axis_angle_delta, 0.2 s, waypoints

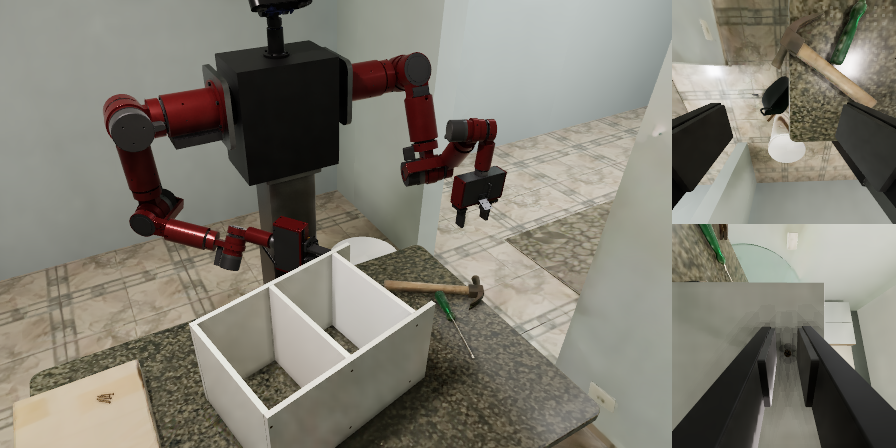R 349 -33 220, 79 61 -1, -1 2 100, 16. L 378 427 217, 0 -2 -100, -1 -100 2, 78. Camera 1285 -494 1039, -73 38 -56, 46 89 0

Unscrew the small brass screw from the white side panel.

right position: -0.4 -0.2 0.2; rotation: 0.97 0.23 0.01 17.3; gripper: 1.4
left gripper: 7.8
